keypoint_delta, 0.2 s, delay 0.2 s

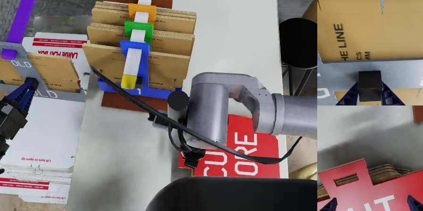R 95 781 197, -3 100 6, 35 -5 94, 84. L -335 752 344, 38 4 92, 0 -100 5, 26. Camera 891, 0 93 36, 100 0 0

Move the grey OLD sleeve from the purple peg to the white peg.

R523500511477501517516496508 L495500454500518498500481500
